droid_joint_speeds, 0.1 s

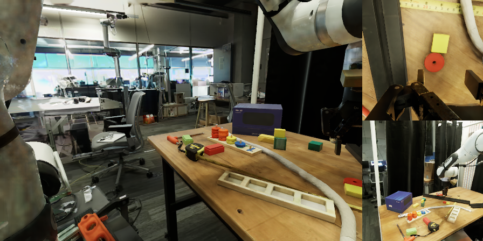R joints -16 25 -10 -105 5 129 -46, 584 -268 79, -1 -1 -100, -32 95 -1, 56. Camera 63 -302 246, 62 75 -22, 76 -65 -3

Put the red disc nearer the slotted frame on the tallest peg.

[0.00, 0.06, 0.00, 0.01, 0.01, 0.04, 0.01, 0.32]
